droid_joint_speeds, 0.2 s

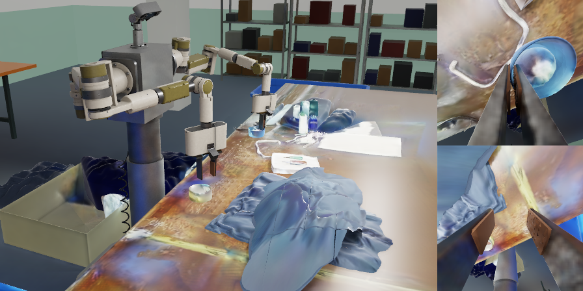R joints 5 42 -117 -85 -92 -78, 400 -302 243, 0 0 -100, -56 -83 0, 45. L joints 11 4 -109 -91 81 4, 360 581 138, -5 -8 -100, -46 -88 9, 4. Camera 940 -1679 883, -32 88 -34, 94 34 0

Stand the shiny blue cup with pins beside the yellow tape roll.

[0.00, 0.00, 0.00, 0.00, 0.00, 0.00, 0.48, -0.05, 0.65, 0.00, 0.08, 0.09, -0.19, 1.00]
